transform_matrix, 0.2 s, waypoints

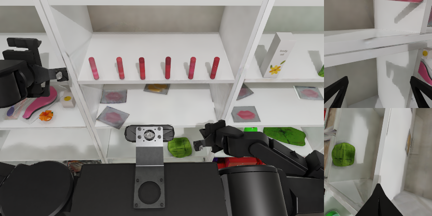R 322 -182 33, 68 45 -57, 57 17 81, 0. L 338 294 338, 93 -3 -36, -36 3 -93, 99. Camera -144 -15 715, 65 -2 -76, -2 -100 1
right matrix: -0.463 0.566 0.682 0.322 0.875 0.168 0.455 -0.182 0.142 0.807 -0.573 0.033; gripper: 0.000
left matrix: -0.034 -0.357 0.934 0.338 -0.999 0.027 -0.026 0.294 -0.015 -0.934 -0.357 0.338; gripper: 0.099

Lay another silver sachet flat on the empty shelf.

right matrix: -0.495 0.559 0.665 0.335 0.851 0.160 0.499 -0.112 0.173 0.814 -0.555 0.040
